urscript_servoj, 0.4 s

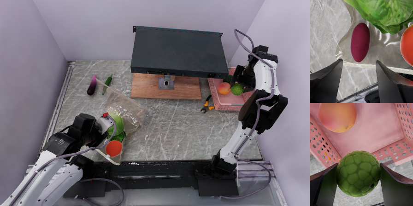R joints -22 115 109 -66 2 6, 394 -463 155, 29 -15 -95, -47 -88 0, 62. L joints -25 34 34 -58 -6 25, 148 271 109, 53 -13 -84, -66 -69 -31, 55. Camera -122 8 855, 52 -3 -86, -2 -100 2
servoj([-0.3791, 2.0010, 1.8990, -1.1448, 0.0365, 0.1093]) # right
rq_move(76) # right
servoj([-0.4408, 0.5917, 0.6009, -1.0189, -0.1086, 0.4325]) # left
rq_move(98) # left

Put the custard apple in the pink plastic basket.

servoj([-0.3778, 2.0060, 1.5881, -0.8349, 0.0366, 0.1033]) # right
rq_move(192) # right
servoj([-0.3020, 0.6539, 0.3694, -0.7186, -0.0350, 0.5489]) # left
rq_move(97) # left
